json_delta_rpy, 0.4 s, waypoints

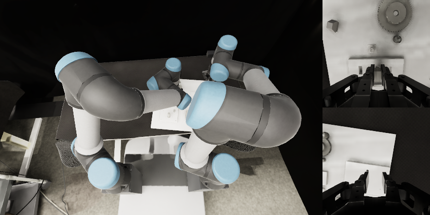R 500 -292 161, 9 0 -100, 0 -100 0, 25. L 466 -66 49, 0 0 -100, -15 -99 0, 12. Camera -96 3 949, 47 0 -88, -4 -100 -2

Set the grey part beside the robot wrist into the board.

{"left": {"position": {"x": -0.8, "y": 0.4, "z": -5.2}, "rotation": {"roll": 0.2, "pitch": 0.2, "yaw": 0.1}, "grip": 0.00}}
